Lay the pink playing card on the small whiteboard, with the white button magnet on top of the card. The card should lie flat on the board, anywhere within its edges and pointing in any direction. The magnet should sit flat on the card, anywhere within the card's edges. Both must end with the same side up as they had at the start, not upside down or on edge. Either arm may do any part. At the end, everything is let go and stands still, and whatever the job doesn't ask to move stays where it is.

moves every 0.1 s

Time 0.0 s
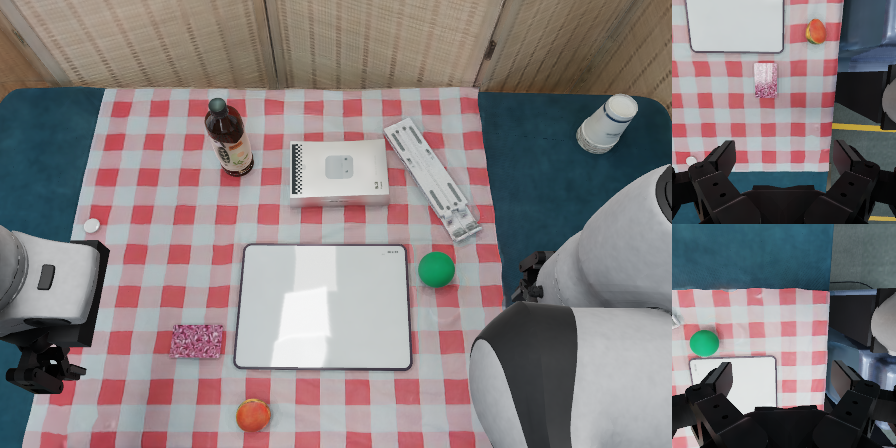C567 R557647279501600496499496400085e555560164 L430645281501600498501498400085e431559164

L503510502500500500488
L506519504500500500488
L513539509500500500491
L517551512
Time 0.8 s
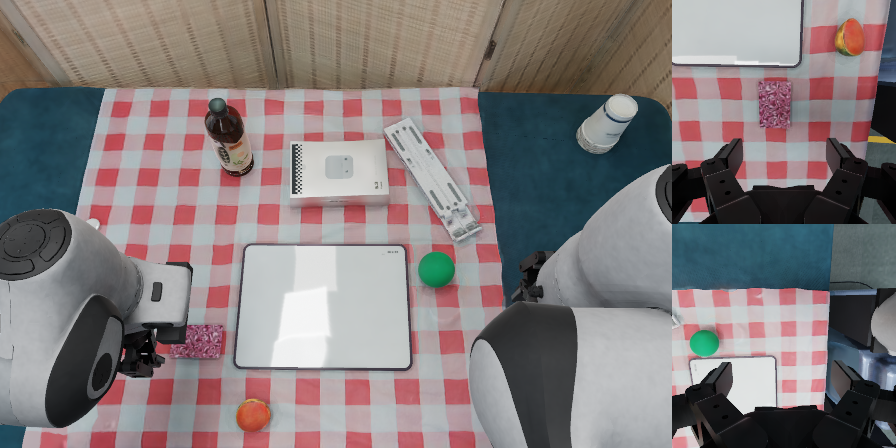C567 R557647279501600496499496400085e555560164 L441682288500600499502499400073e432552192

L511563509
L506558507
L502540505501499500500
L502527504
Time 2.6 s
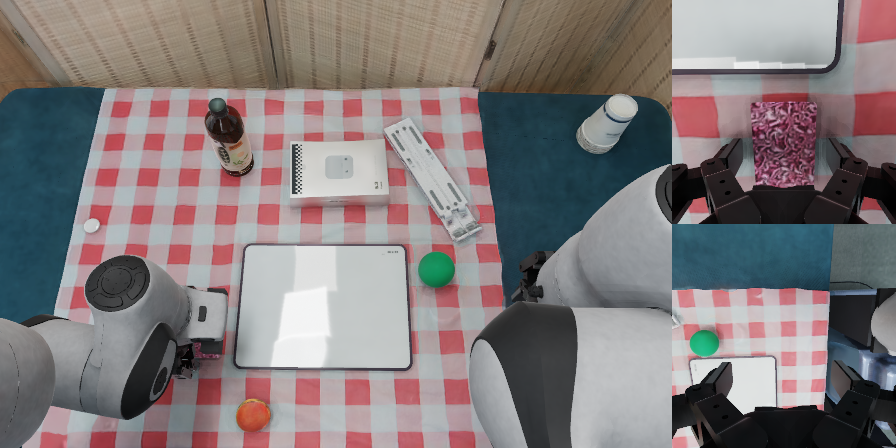C567 R557647279501600496499496400085e555560164 L442717291500600499500499400071e433559233

L500502501501500500460
L500500501500500500460
L499500500500500500460
L499502499500500500460
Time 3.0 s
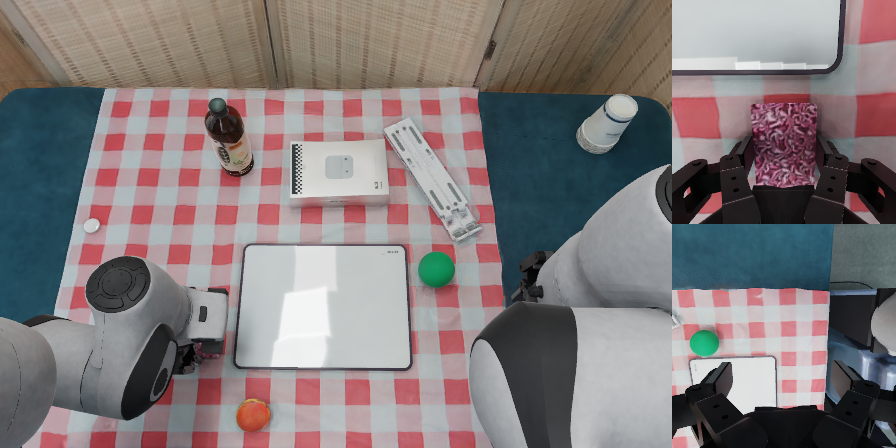C567 R557647279501600496499496400085e555560164 L442717292500600500500500400052e433560233

L500502500500500500460
L500501500500500500460
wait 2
L500492500
L500483500
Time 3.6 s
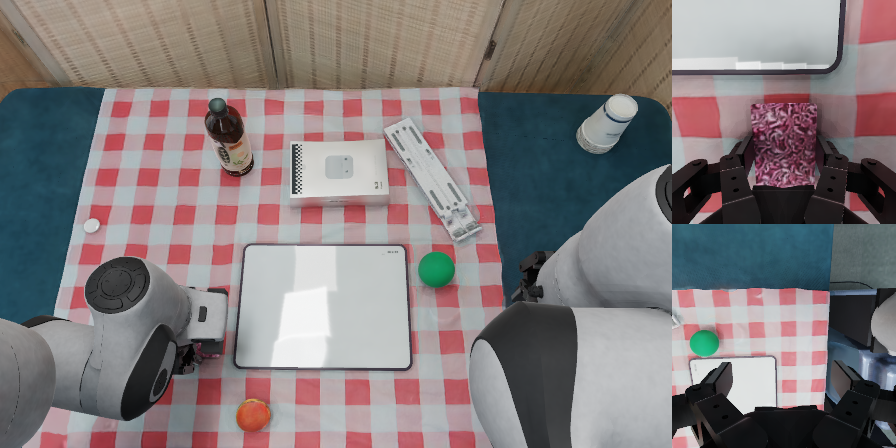C567 R557647279501600496499496400085e555560164 L442717292500600500500500400052e433559233

L506473502
L512472504
L532482511
L547491518
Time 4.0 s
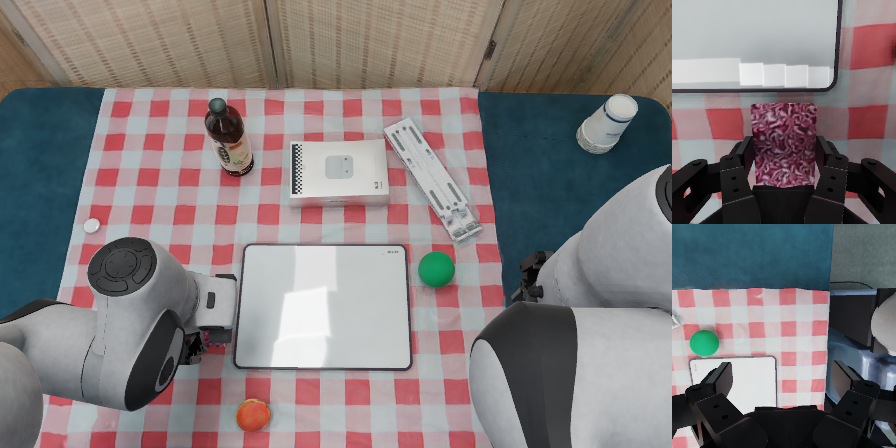C567 R557647279501600496499496400085e555560164 L450706295500600501500501400052e435556224

L560498523
L559500525
L555500525
L555500524
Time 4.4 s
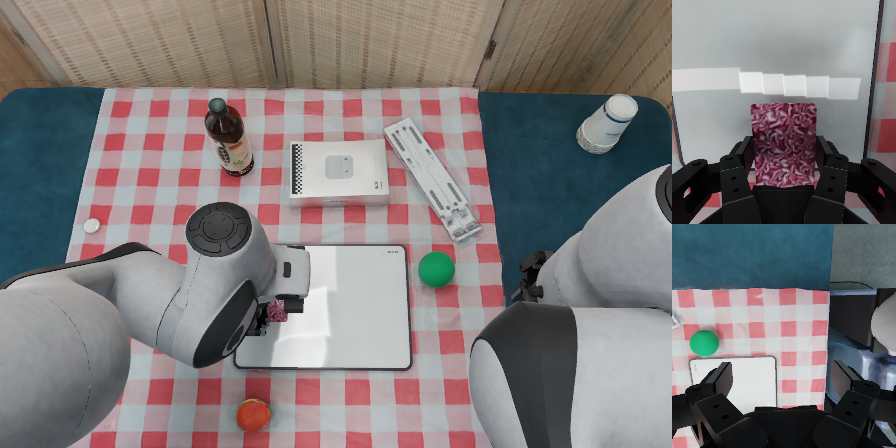C567 R557647279501600496499496400085e555560164 L474706305501600500500500400052e441560233

L546502519
L537505516
L521510510
L513514507
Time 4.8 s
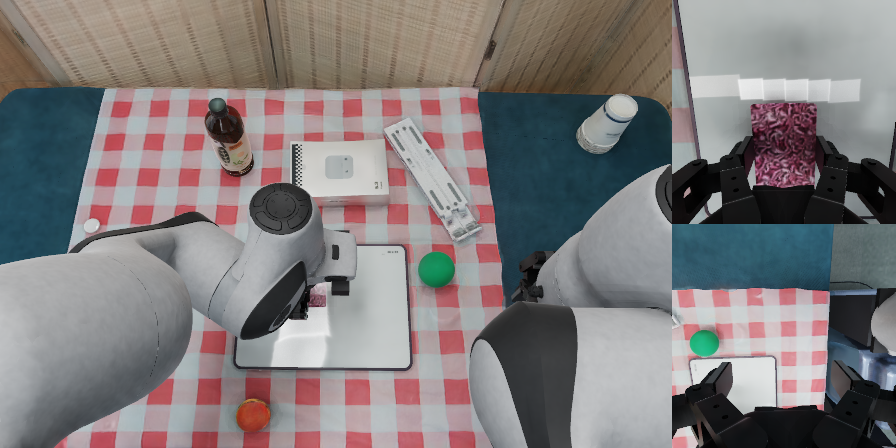C567 R557647279501600496499496400085e555560164 L487708311500600500500500400052e445565240

L504514503
L502512503
L500509502
L500507501
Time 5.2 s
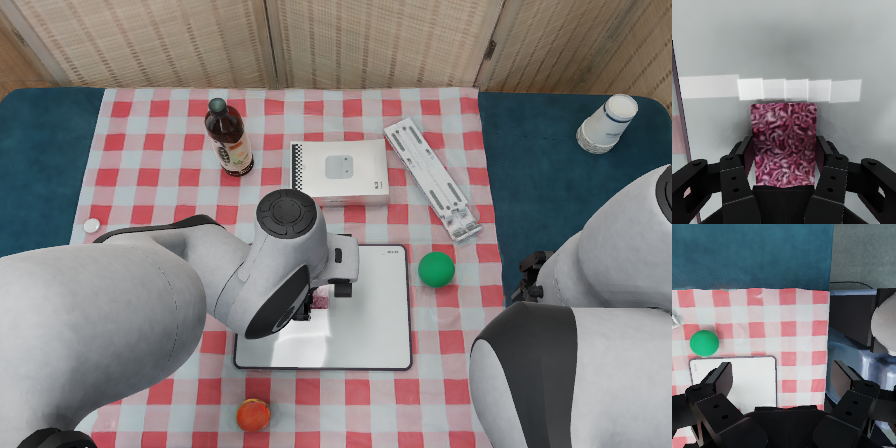C567 R557647279501600496499496400085e555560164 L488714312500600500500500400052e447568244

L501505501
L501503501
hold
hold
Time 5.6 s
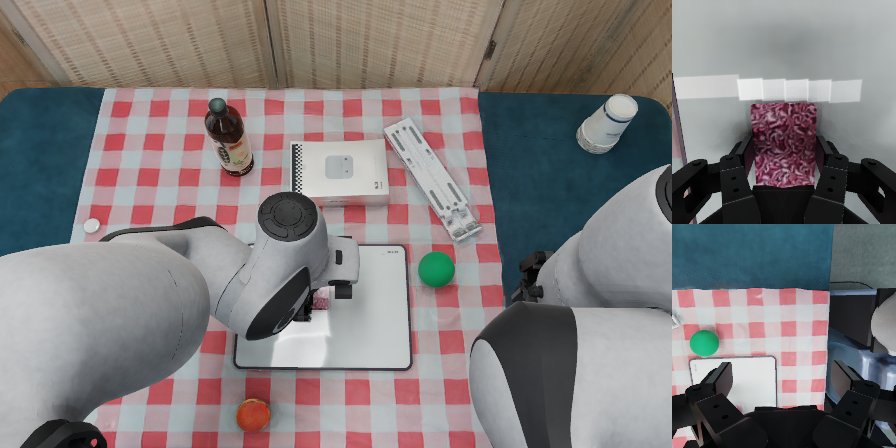C567 R557647279501600496499496400085e555560164 L488715312500600500500500400052e447568245

hold
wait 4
L500500500500500500516
L500500500500500500516
L500500500500500500516
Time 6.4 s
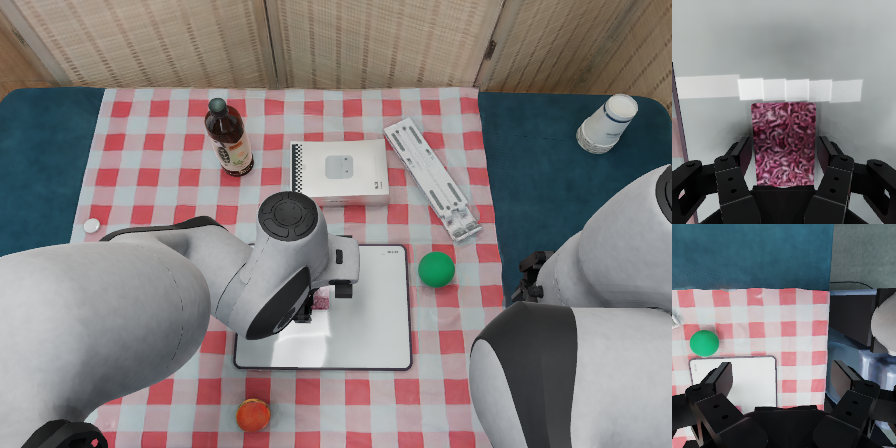C567 R557647279501600496499496400085e555560164 L488715312500600500500500400063e447568245

L500500500500500500510
L499491500
L499482500
L486478504499500500479
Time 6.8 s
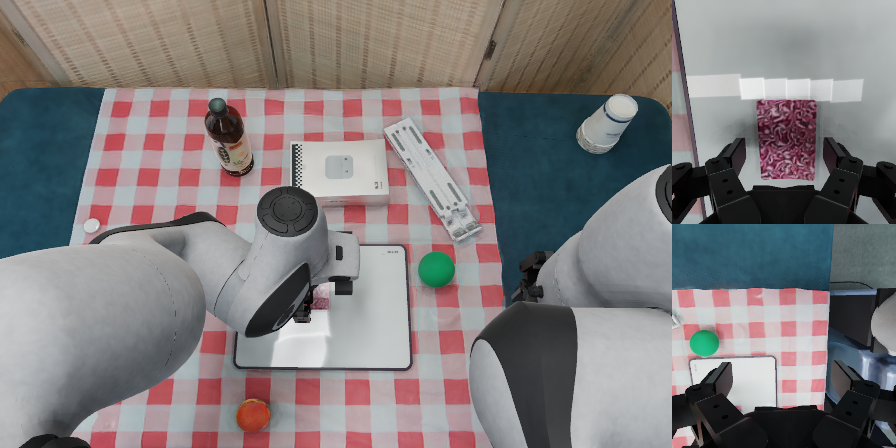C567 R557647279501600496499496400085e555560164 L487711313500600500500500400066e446567243

L474482507499500500479
L453493516499500500483
L443498520500500500493
L437499522
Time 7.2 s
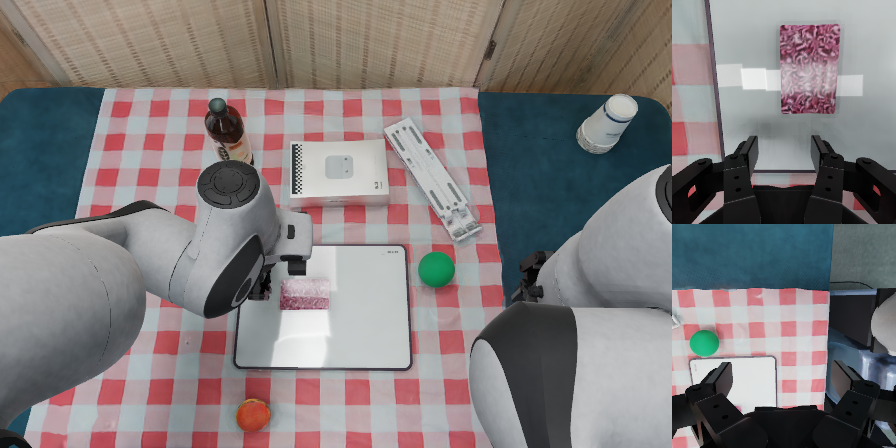C567 R557647279501600496499496400085e555560164 L467708319499600500501500400047e440565241

L438499522
L440499522500500499500
L440500523
L439500524499499499500
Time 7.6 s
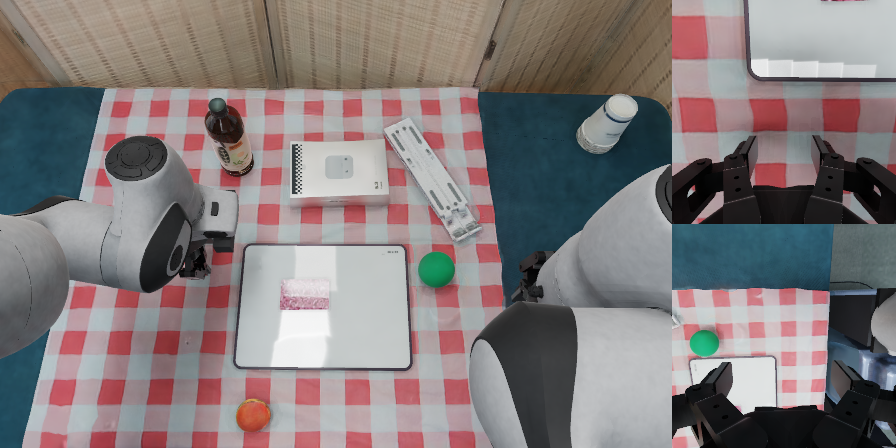C567 R557647279501600496499496400085e555560164 L441708328499600500501500400048e431566244

L439500524
L439500524
L439500523
L440500524
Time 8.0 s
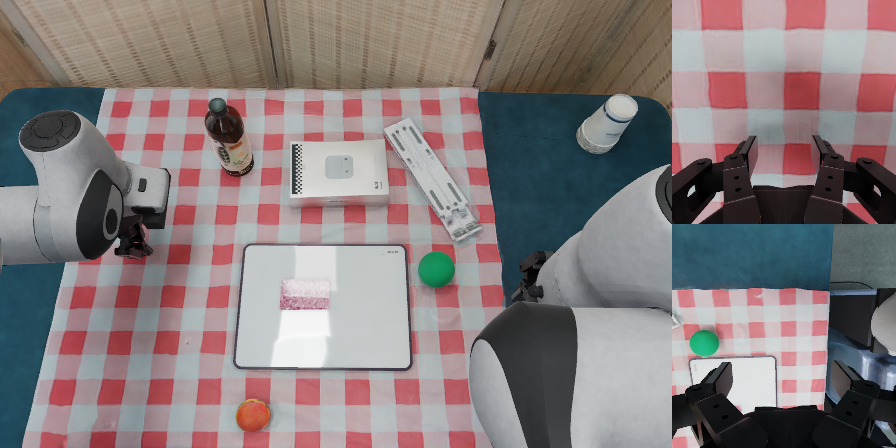C567 R557647279501600496499496400085e555560164 L414708337499600500502500400048e423569248

L440500525499499499500
L444500523
L448501521
L465500515
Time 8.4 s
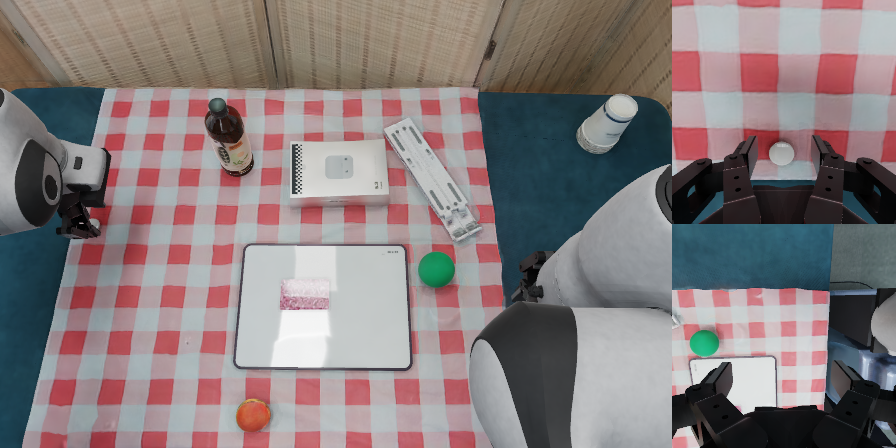C567 R557647279501600496499496400085e555560164 L390708345500600499503499400048e415575253

L478500510
L494500504
L499499501
hold
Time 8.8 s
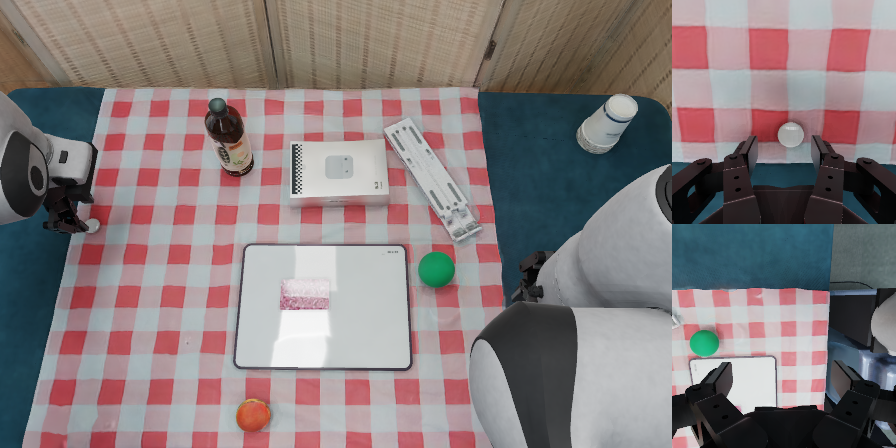C567 R557647279501600496499496400085e555560164 L387708347500600499503499400048e413577255

hold
L500507497
L499514494
L498518495
L499516498
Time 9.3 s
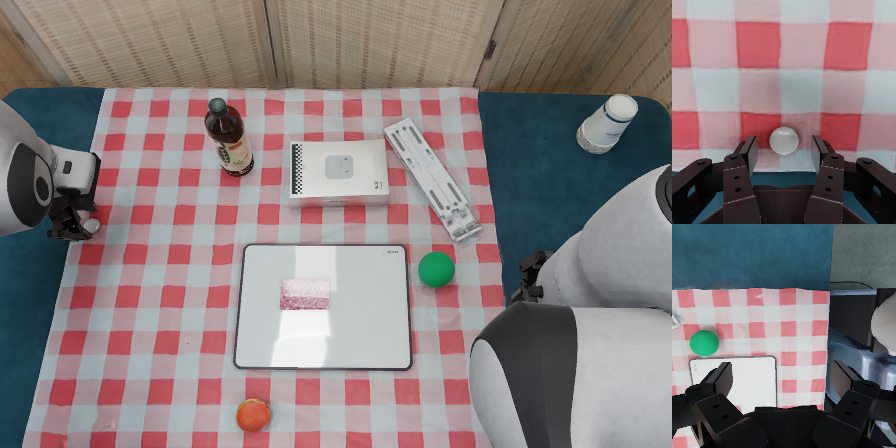C567 R557647279501600496499496400085e555560164 L386713345500600499503499400048e412579256

L500510500
L500508501
L500504501501500500460
L500501501501500500460
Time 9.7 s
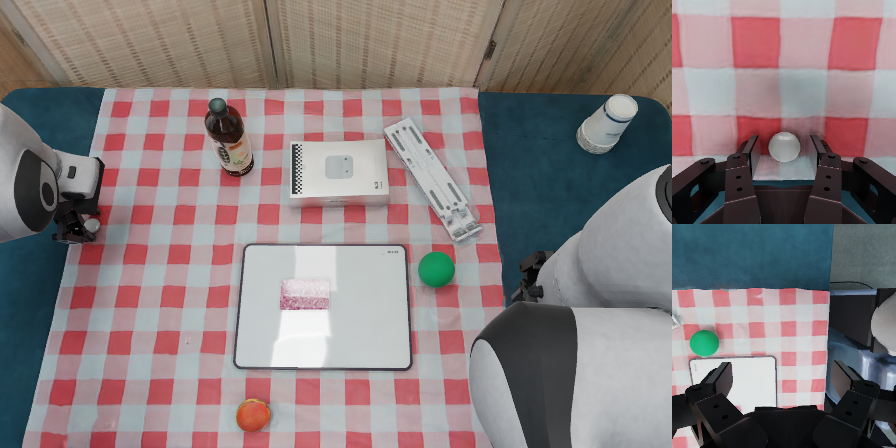C567 R557647279501600496499496400085e555560164 L386716345500600500503500400039e411580257

L500499500500500500460
L500499499500500500466
L500500499500500500474
L500500499500500500474
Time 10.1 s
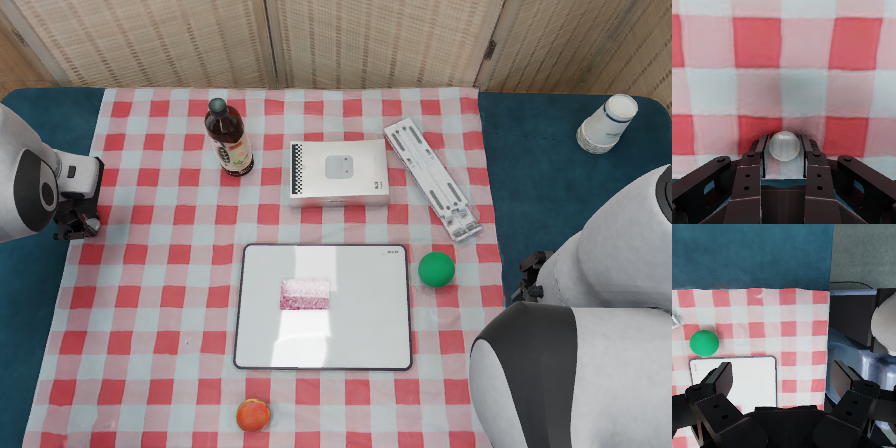C567 R557647279501600496499496400085e555560164 L386716345500600500503500400027e412580257

L500500499500500500474
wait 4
L500491500
L500481500
L507472498
L514472495
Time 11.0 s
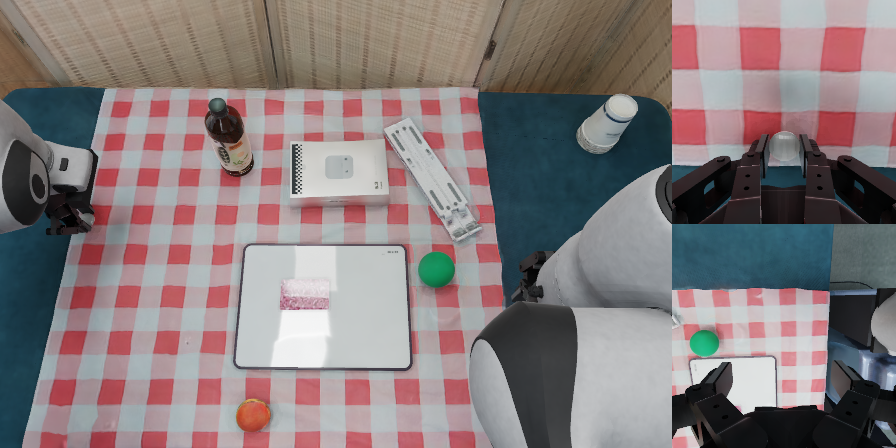C567 R557647279501600496499496400085e555560164 L388708344500600500503500400027e414576253

L535483488
L549492482
L560498478
L560498478
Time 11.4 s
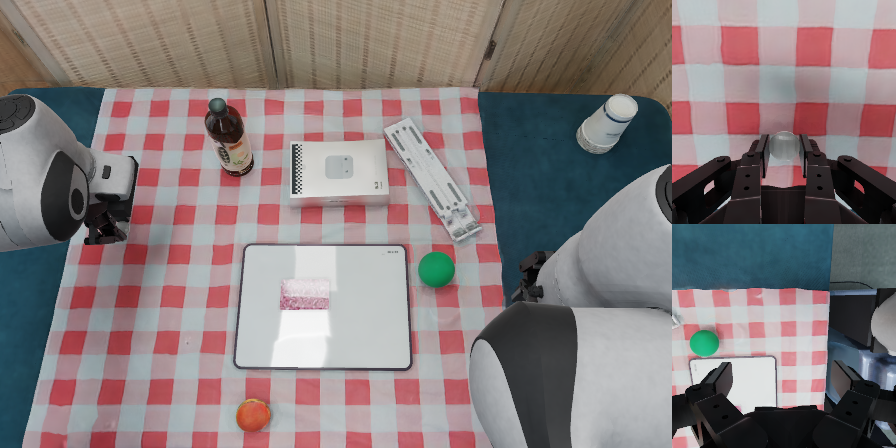C567 R557647279501600496499496400085e555560164 L406705339501600499503499400027e420570248

L559498478
L559499479
L560500479
L559499479
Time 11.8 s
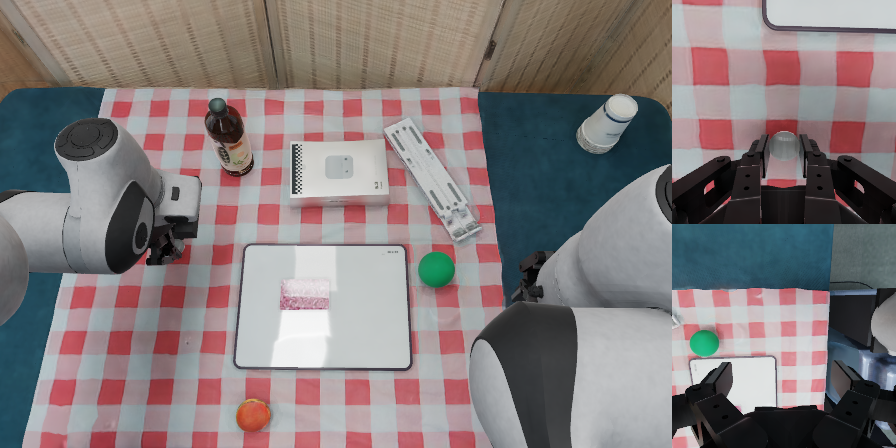C567 R557647279501600496499496400085e555560164 L434705329500600499503499400027e429565243

L560499479
L560498479
L560499479
L559499479
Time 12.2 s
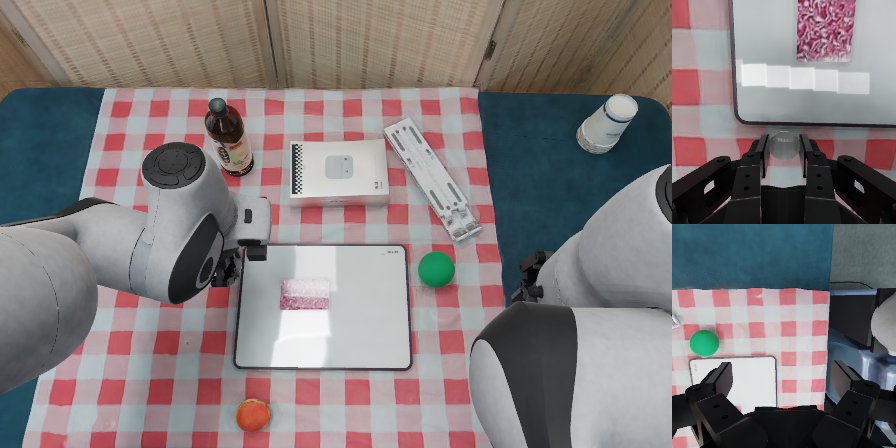C567 R557647279501600496499496400085e555560164 L460705321500600499503499400027e437563239

L558499480
L558499480
L548501484
L539504488
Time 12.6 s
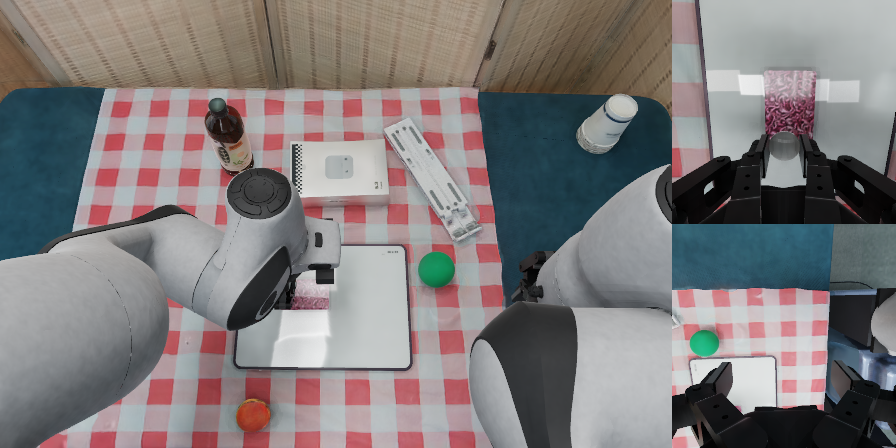C567 R557647279501600496499496400085e555560164 L483705313500600500503499400027e444563238

L522510495
L515514498
L506514500
L502513502
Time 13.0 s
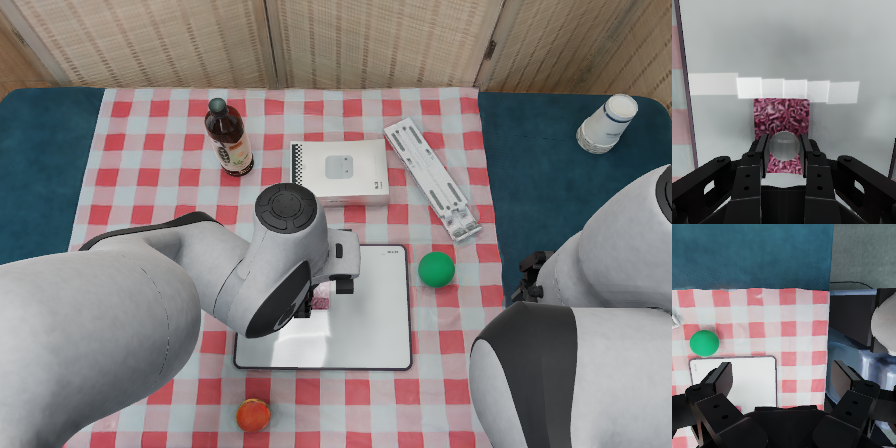C567 R557647279501600496499496400085e555560164 L488709311500600499503499400027e446565241

L500509503
L501507503
L502505502
L501504502
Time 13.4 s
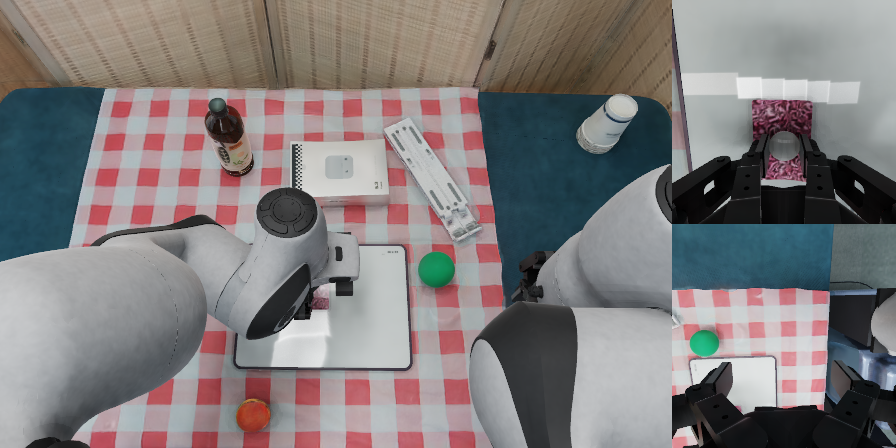C567 R557647279501600496499496400085e555560164 L488713311500600499503499400027e447567243

L501503502
L501501502
L501499502
L501499502
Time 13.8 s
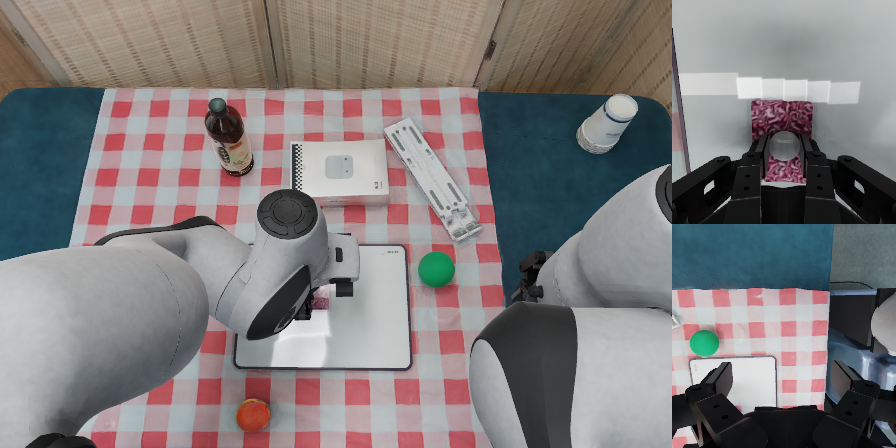C567 R557647279501600496499496400085e555560164 L488713311500600500503500400027e447567243

L501499502
hold
hold
hold
